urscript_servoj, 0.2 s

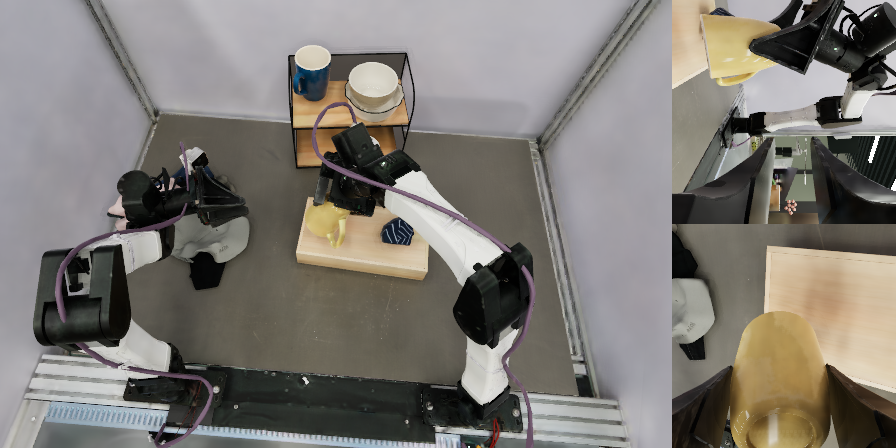R joints 38 111 105 -49 1 42, 370 6 184, 43 34 -83, 1 -93 -37, 74. L joints 10 93 40 59 81 -96, 322 189 235, 33 -94 1, 2 1 100, 30. Camera -83 -14 921, 48 1 -88, 7 -100 2
servoj([0.6654, 1.9460, 1.8285, -0.8565, 0.0088, 0.7300]) # right
rq_move(39) # right
servoj([0.1672, 1.6270, 0.6900, 1.0213, 1.4059, -1.6695]) # left
rq_move(166) # left

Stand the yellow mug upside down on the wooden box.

servoj([0.6971, 2.1392, 2.0892, -1.1447, 0.2067, 0.6669]) # right
rq_move(160) # right
servoj([0.1666, 1.6351, 0.6873, 1.0371, 1.4041, -1.6817]) # left
